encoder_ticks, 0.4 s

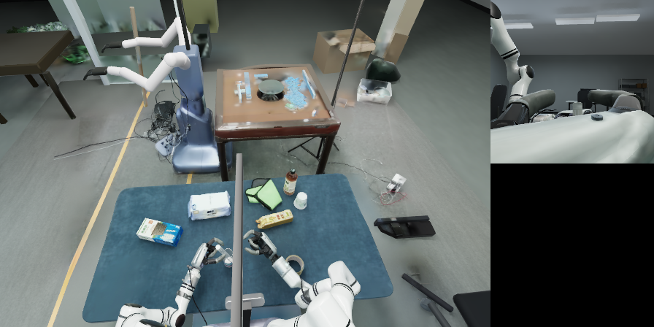R joints 34 -108 3 -69 -92 77 80, 348 -37 228, -8 86 50, 100 8 2, 38, tips -4 97 126, -12 131 143, -19 82 91, -37 86 78, -52 84 64. L joints -24 -113 -6 -63 93 76 -41, 355 67 160, 10 -99 -4, 99 10 -3, 37, tips -31 90 122, -29 122 155, -7 82 92, 3 93 75, 22 92 73. Camera -80 -18 1246, 66 -4 -75, -9 -100 -2
2440,814,2086,1261,1002,2920,2960,38,-4,97,126,-12,131,143,-19,82,91,-37,86,78,-52,84,64,1777,766,1978,1337,3106,2911,1586,37,-31,90,122,-29,122,155,-7,82,92,3,93,75,22,92,73

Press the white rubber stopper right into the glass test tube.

2440,815,2085,1259,1002,2920,2960,44,-4,97,126,-12,131,143,-19,82,91,-37,86,78,-52,84,64,1792,782,1994,1371,3122,2929,1534,47,-31,90,123,-29,123,156,-7,82,92,3,93,75,22,92,73
